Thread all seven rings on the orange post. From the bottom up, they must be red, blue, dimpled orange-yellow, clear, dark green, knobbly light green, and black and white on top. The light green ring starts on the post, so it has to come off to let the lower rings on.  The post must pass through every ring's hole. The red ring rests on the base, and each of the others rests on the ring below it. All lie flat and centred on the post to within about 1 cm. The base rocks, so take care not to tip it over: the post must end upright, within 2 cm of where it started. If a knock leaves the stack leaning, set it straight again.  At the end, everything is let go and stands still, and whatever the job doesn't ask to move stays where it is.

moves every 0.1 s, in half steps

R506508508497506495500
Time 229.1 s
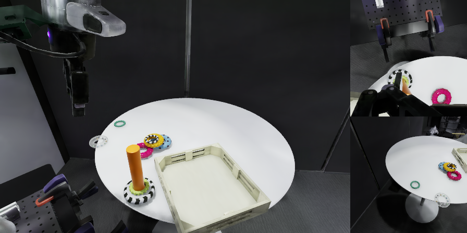C530 R441553343474596504449483585088e355469283

R509516516496512488500
R519530532491522478500
R524542542487530470500
R529556552486538468500
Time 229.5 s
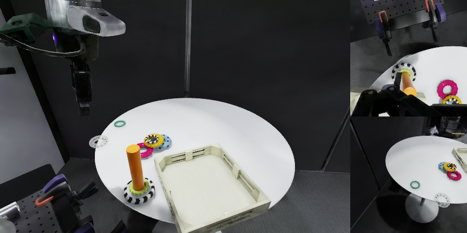C530 R443556348483598503457490590088e355469284

R535564554486542468500
R536564550489546482500
R537562546494550494500
R540560549499554504500
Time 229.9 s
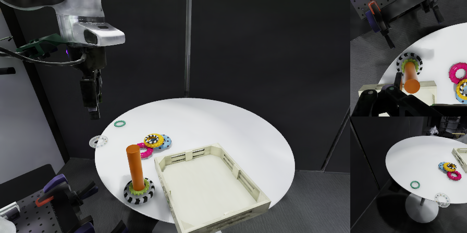C530 R447564356492600500477498597088e357467290

R542560556504556508500
R546560564503558509500
R548560571503558511500
R547560575504558512500
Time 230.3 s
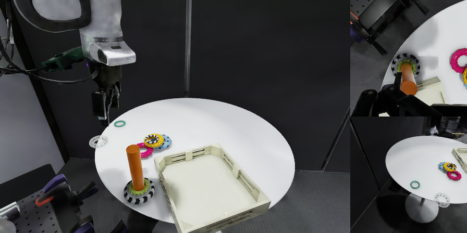C530 R452573364489599505504495600088e367463298

R548560577504558512500
R549562575504556512500
R549562575504556512500
R549562575504556512500
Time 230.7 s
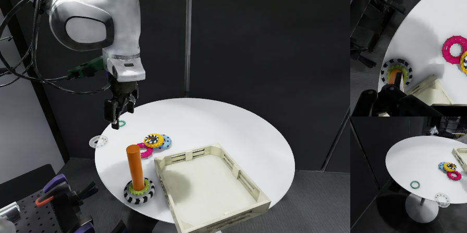C530 R457581373485598510528494596088e378461307

R549560575504558512500
R548560577504558512500
R548560577504558512500
R546562577504558512500
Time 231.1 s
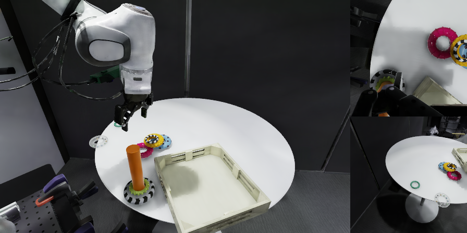C530 R463590383484597517553494584088e390462315

R545562578504556512500
R545562578506556513500
R545562580506556513500
R544560578506558513500
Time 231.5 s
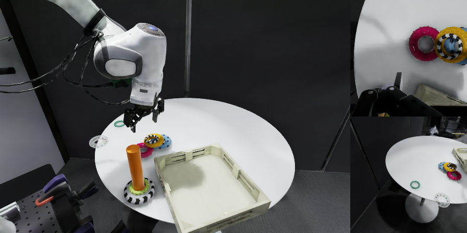C530 R468599393483596524574497567088e401466323

R540558577505558510500
R529542558504542508500
R524538554503532505500
R521532551503526505500
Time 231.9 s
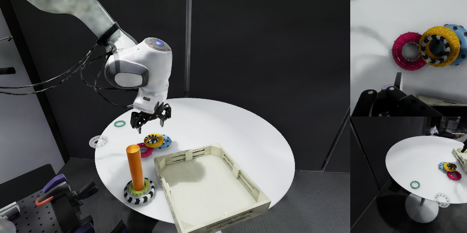C530 R473607401485595529588500547088e409470330

R518528546503522503500
R515528543503516503500
R511526537502512501500
R508522532502508501500
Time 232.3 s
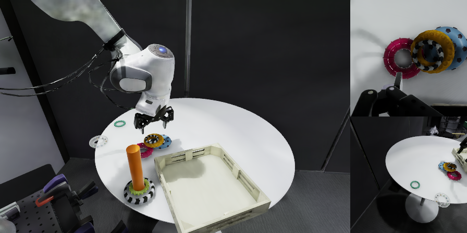C530 R475611405485594530591501542088e413473333

R507518530503506499500
R505516529
R506514527
R503510522
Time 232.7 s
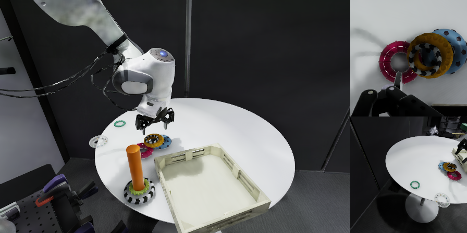C530 R476614408486594530591501542088e415475335

R499506515
R496502507
R496498505
R496498505
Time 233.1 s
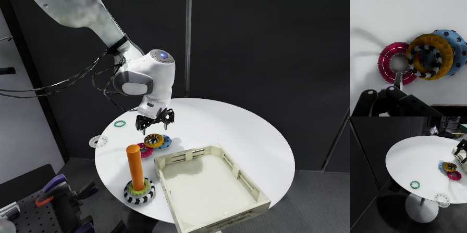C530 R476615408485594531591501541088e416475336

R496498505
R496498505
R496498505
R496498505
R495498503
R496498501
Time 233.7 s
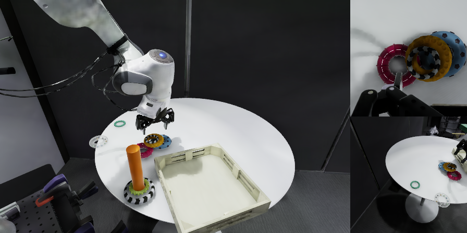C530 R476614409486594531592500540088e415475336

R496498499
R497498497
R499496497
R499496497
R499496497
R499496497
R499496497
R499496497
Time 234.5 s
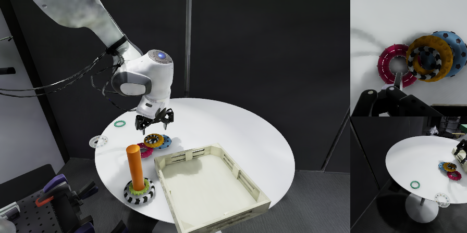C530 R475615409487594531592500540088e415475336

R501496498
hold
hold
hold
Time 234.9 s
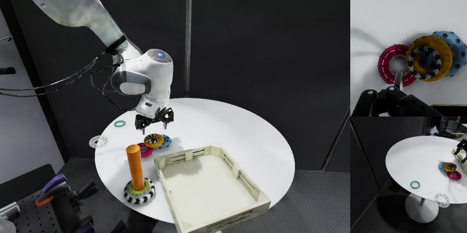C530 R475614409487594532592500540088e415475336

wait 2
R492518512
R487530521
R485536525
R487544527
R491546527
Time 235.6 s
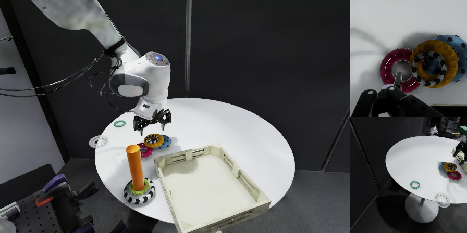C530 R472617411486594531592500540088e415476337

R494544523
R499538521
R503534518
R505532516
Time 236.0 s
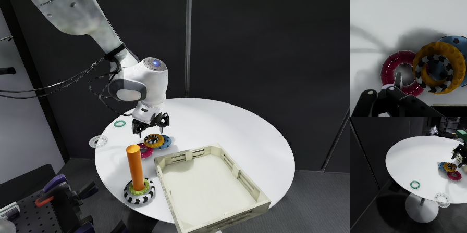C530 R471621411486594531592501539088e417478339

R505532516
R503532516
R504530518
R505526516
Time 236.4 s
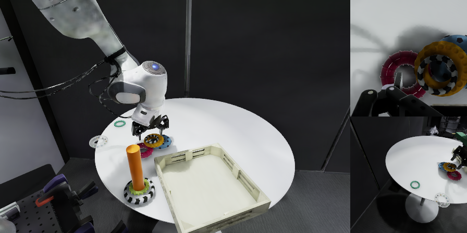C530 R470623411486594531592501538088e418479340

R507520517
R509516518
R509514516
R509512518
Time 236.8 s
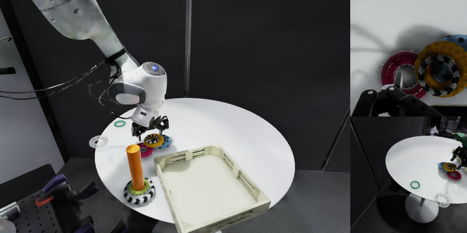C530 R470624412486594531592501538088e418479340

R509512516
R508512515
R507510511
R504508506
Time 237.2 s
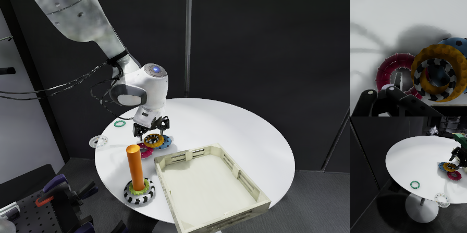C530 R471626413486594531592500540088e419481341

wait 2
R499496497
R499494497
R499496497
R499496497
R499496497
R499496497
R499496497
R499496497
R499496497
R497496497
R497496497
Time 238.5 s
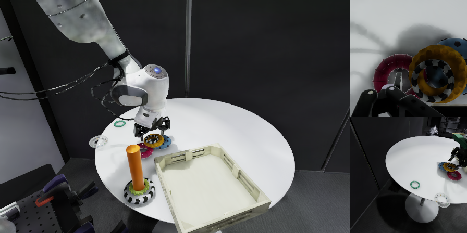C530 R471626414487594532592500540088e420481342

R497498497
R497498497
R495500496
R495500496
R497500497
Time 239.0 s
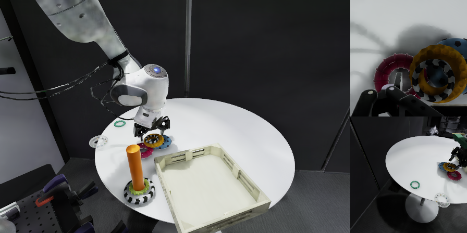C530 R471626414487594532592500540088e420481342

hold
R500500500499500502460
R500500500499500502460
R500500500499500502460
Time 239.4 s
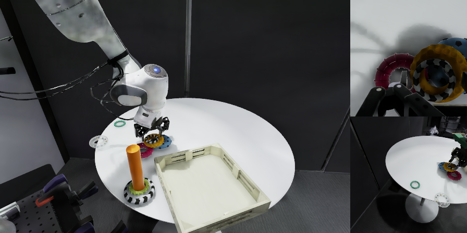C530 R471626413487594531592500540070e420481341

R500500500499500502467
R500500500499500502477
R500500500499500502484
R500500500499500502484
R500500500499500502484
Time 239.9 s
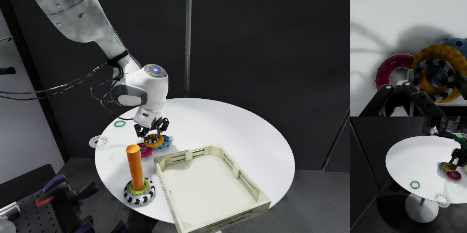C530 R471626413486594531592500540059e420481341

hold
hold
hold
R504500501
